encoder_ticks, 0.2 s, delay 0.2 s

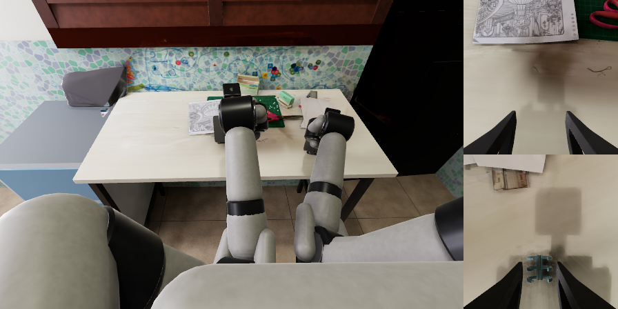R joints 1 -24 12 -108 -19 73 8, 591 -229 16, 52 -23 -82, -39 -92 0, 31. L joints 14 -28 -25 -126 -29 85 11, 558 57 123, 67 7 -74, 10 -99 0, 45. Torso joints 547. Base. Camera 62 60 542, 70 0 -71, -1 -100 -1
2059,1771,2187,815,1828,2878,2135,31,2202,1724,1768,614,1722,3020,2175,45,547,0,0,2048

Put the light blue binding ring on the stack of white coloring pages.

2059,1771,2187,815,1830,2876,2135,16,2202,1724,1768,614,1722,3020,2175,45,547,0,0,2048
